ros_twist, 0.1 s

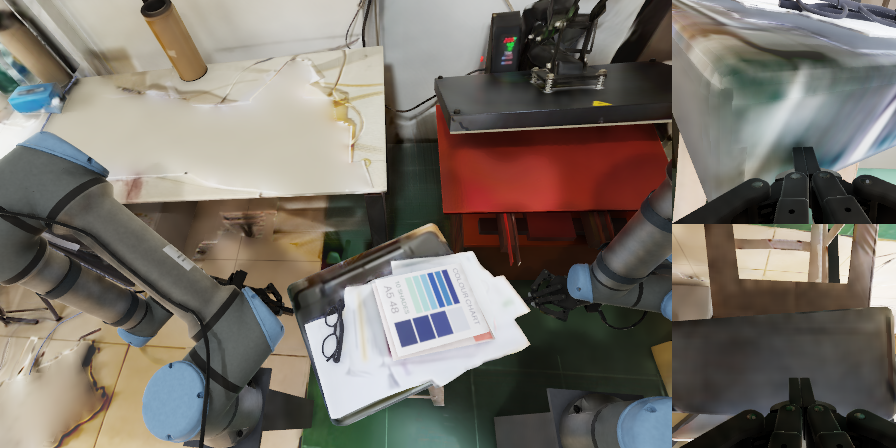R 287 -297 -12, -19 92 -35, -98 -20 0, 2. L 244 300 -34, -16 -95 -26, -98 11 18, 1. Camera -4 3 936, 47 17 -87, 8 -99 -15

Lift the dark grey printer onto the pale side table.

right_twist: {linear: {x: 0.032, y: -0.033, z: 0.021}, angular: {x: -0.04, y: 0.00, z: -0.09}}
right_gripper: {position: 0.002}
left_twist: {linear: {x: 0.000, y: 0.000, z: 0.000}, angular: {x: 0.00, y: 0.00, z: 0.00}}
left_gripper: {position: 0.002}
